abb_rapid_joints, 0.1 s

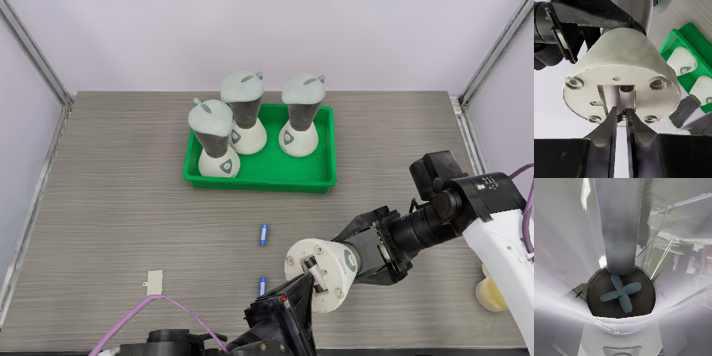R joints 10 79 76 -84 -44 73, 191 -126 249, -9 70 -71, -89 -38 -26, 60. L joints -86 74 72 -33 -29 96, 135 -52 304, 53 -68 -51, 5 62 -78, 6. Camera -3 7 850, 50 -1 -86, -1 -100 1
T_ROB_R: MoveAbsJ [10.3,79.3,76.2,-83.5,-44.5,73.0], vmax, fine, tool0;
T_ROB_R: g_MoveTo 60.4;
T_ROB_L: MoveAbsJ [-86.5,74.0,71.6,-32.7,-29.4,96.1], vmax, fine, tool0;
T_ROB_L: g_MoveTo 5.9;

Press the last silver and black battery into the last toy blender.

T_ROB_R: g_MoveTo 20.2;
T_ROB_L: MoveAbsJ [-86.2,74.0,72.5,-31.1,-30.4,95.3], vmax, fine, tool0;
T_ROB_L: g_MoveTo 6.3;
